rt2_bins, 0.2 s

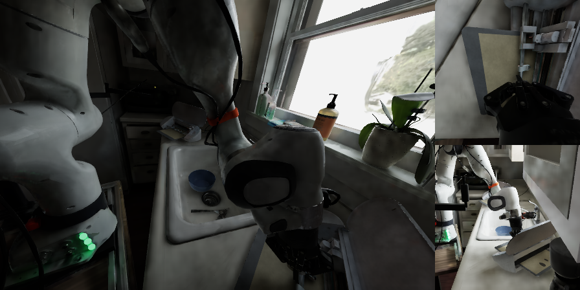R 401 -419 58, 10 -30 -95, 34 -89 31, 0. Camera 120 -421 441, 56 71 -42, 81 -58 11

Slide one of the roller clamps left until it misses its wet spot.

0 128 128 128 128 128 128 253
